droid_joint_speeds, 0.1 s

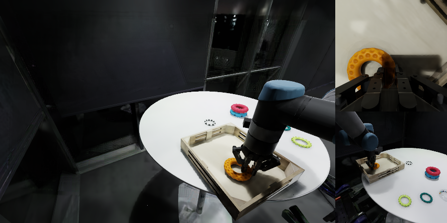R joints -174 -73 130 -147 -90 61, 418 179 28, 0 0 -100, -82 -58 0, 15. Camera 292 558 430, 76 -43 -49, -50 -87 -2

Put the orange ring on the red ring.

[0.00, -0.13, -0.03, 0.16, 0.00, 0.00, 1.00]
